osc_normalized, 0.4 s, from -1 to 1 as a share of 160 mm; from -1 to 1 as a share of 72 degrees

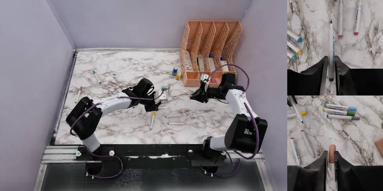R 285 -236 146, 34 83 -45, 92 -40 -4, 11. L 239 -38 89, 2 -77 -64, -99 -8 7, 12. Camera -160 44 959, 48 -1 -88, -1 -100 0

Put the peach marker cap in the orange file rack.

[0.304, -0.527, -0.045, -0.028, 0.025, -0.345, 1.00, 0.037, -0.456, -0.247, -0.019, -0.037, -0.058, 1.00]
